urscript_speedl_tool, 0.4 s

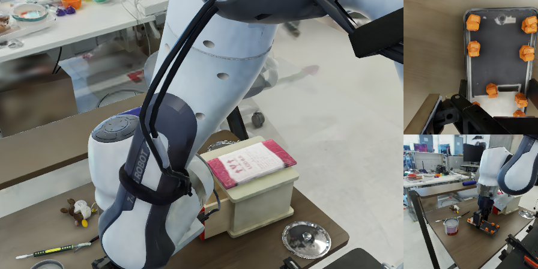R -121 707 499, -2 100 1, -69 0 -72, 74. Camera 732, 0 60 80, 100 0 0

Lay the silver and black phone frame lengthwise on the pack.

speedl(in_tool([-0.005, -0.115, -0.104, 0.00, 0.00, 0.71]), a=5)
rq_move(73)
